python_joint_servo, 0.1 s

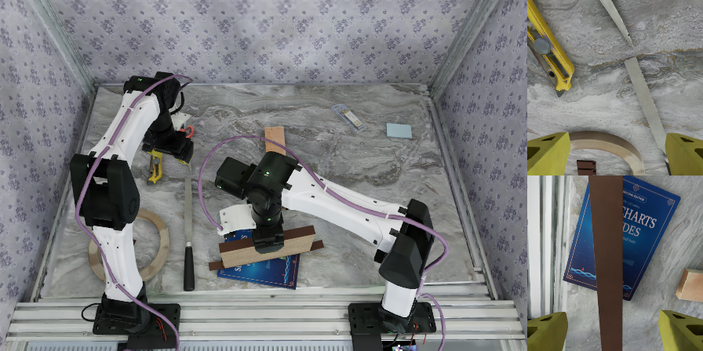R joints 61 104 101 -84 -2 -39, 158 1 188, -2 5 -100, 98 19 -1, 60. L joints -10 119 109 -82 0 8, 385 243 138, -3 1 -100, -28 -96 0, 60. Camera -144 3 971, 49 0 -87, 0 -100 0
right.servo_j([1.064, 1.820, 1.759, -1.468, -0.039, -0.685])
right.gripper.move(0.060)
left.servo_j([-0.182, 2.072, 1.908, -1.435, 0.002, 0.132])
left.gripper.move(0.060)

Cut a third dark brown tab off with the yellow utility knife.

right.servo_j([1.074, 1.836, 1.748, -1.486, 0.005, -0.677])
left.servo_j([-0.112, 2.146, 1.944, -1.356, 0.007, 0.057])
left.gripper.move(0.061)
